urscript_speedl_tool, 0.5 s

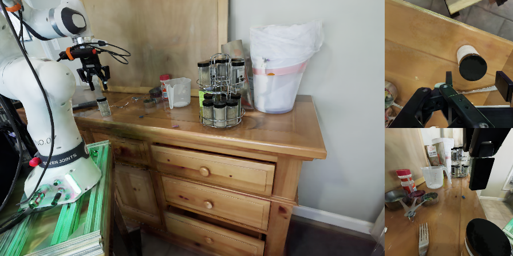R -455 216 890, 0 100 0, -100 0 5, 59. Camera 354, -4 46 89, 100 9 0

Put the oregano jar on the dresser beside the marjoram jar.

speedl(in_tool([-0.058, -0.183, -0.068, -0.06, -0.02, 0.47]), a=5)
rq_move(83)
